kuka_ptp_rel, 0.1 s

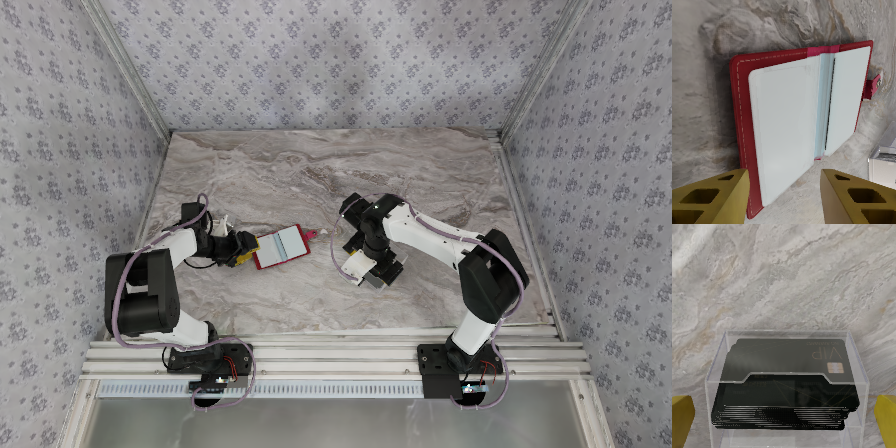R joints 43 98 72 -65 -3 -94, 213 -91 81, -5 3 -100, 67 74 -1, 92. L joints 6 86 39 -28 43 -21, 273 226 44, 26 -64 -72, 28 -67 69, 34. Camera -167 -1 955, 50 0 -87, 0 -100 0

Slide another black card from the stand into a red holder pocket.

R: PTP_REL {A1 -0.05, A2 0.08, A3 -0.23, A4 0.30, A5 0.00, A6 -0.06}
R: GRIP(93.0)
L: PTP_REL {A1 -0.06, A2 -0.03, A3 0.02, A4 0.07, A5 0.00, A6 -0.13}
L: GRIP(28.3)
